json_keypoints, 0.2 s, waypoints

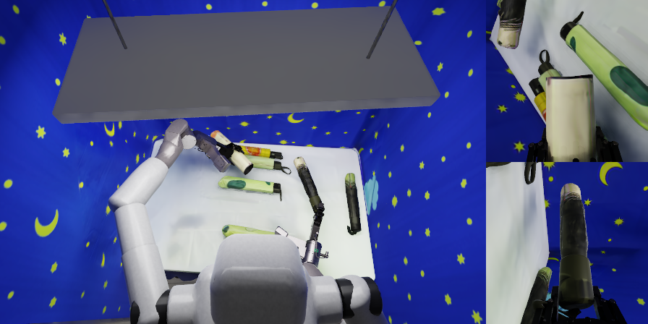R 316 -288 115, 92 -38 -8, 8 0 100, 42. L 555 21 131, 0 -67 -74, -50 64 -58, 56. Camera -12 22 1142, 47 -2 -88, -6 -100 -1
{"right": {"points": [205.6, -242.4, 124.0, 313.6, -287.9, 83.8, 318.8, -287.9, 145.5]}, "left": {"points": [555.0, 101.3, 220.0, 536.1, 45.2, 109.0, 573.6, -3.7, 153.1]}}

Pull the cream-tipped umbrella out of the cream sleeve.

{"right": {"points": [227.1, -286.5, 110.5, 329.9, -343.2, 77.2, 334.4, -343.6, 121.9]}, "left": {"points": [554.9, 101.4, 219.9, 539.7, 40.4, 113.2, 570.0, 1.1, 148.9]}}
